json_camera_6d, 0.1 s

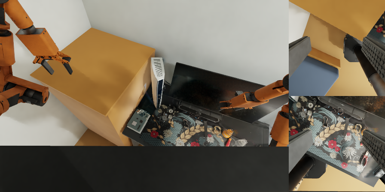R 408 63 680, 1 31 95, 100 1 -1, 71. L -355 -100 592, 2 55 84, 100 0 -2, 73. Base. Camera 1039, -1 -54 -84
{"right": {"position": [0.408, 0.063, 0.680], "rotation": [0.008, -0.951, 0.310, 1.000, 0.005, -0.008], "gripper": 0.071}, "left": {"position": [-0.355, -0.100, 0.592], "rotation": [0.011, -0.835, 0.550, 1.000, -0.002, -0.023], "gripper": 0.073}, "base": [0.000, 0.000, 0.000]}

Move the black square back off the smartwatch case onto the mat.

{"right": {"position": [0.407, 0.063, 0.680], "rotation": [0.008, -0.950, 0.311, 1.000, 0.006, -0.007], "gripper": 0.071}, "left": {"position": [-0.355, -0.100, 0.592], "rotation": [0.010, -0.836, 0.549, 1.000, -0.002, -0.022], "gripper": 0.073}, "base": [0.007, 0.000, 0.019]}
